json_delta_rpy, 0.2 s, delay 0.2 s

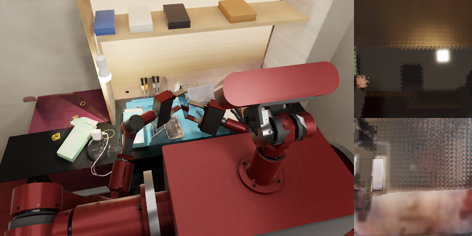R 560 -26 175, 51 85 14, -1 17 -99, 77. L 624 4 180, 55 -83 -14, -2 -17 98, 92. Camera -185 177 962, 66 -13 -74, -19 -98 0

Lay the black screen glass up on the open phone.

{"right": {"position": {"x": 0.0, "y": 0.0, "z": 0.1}, "grip": 0.68}, "left": {"grip": 0.66}}
